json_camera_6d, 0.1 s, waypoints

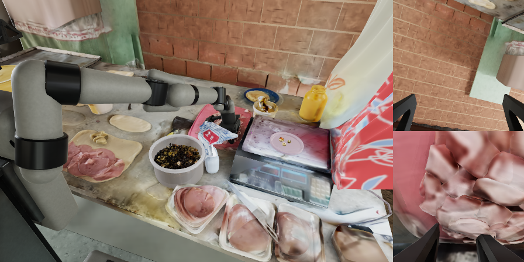R 155 33 1030, 24 83 51, 39 -56 73, 37. L -612 -303 785, 26 -27 93, -94 13 31, 89. Camera 681, 0 -79 -61
{"right": {"position": [0.155, 0.033, 1.030], "rotation": [-0.889, -0.024, 0.456, 0.390, -0.559, 0.732], "gripper": 0.037}, "left": {"position": [-0.612, -0.303, 0.785], "rotation": [0.205, 0.954, 0.220, -0.943, 0.132, 0.306], "gripper": 0.089}}

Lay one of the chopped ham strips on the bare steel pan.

{"right": {"position": [0.155, 0.034, 1.030], "rotation": [-0.892, -0.018, 0.452, 0.385, -0.555, 0.738], "gripper": 0.024}, "left": {"position": [-0.612, -0.303, 0.785], "rotation": [0.205, 0.954, 0.220, -0.943, 0.132, 0.306], "gripper": 0.089}}
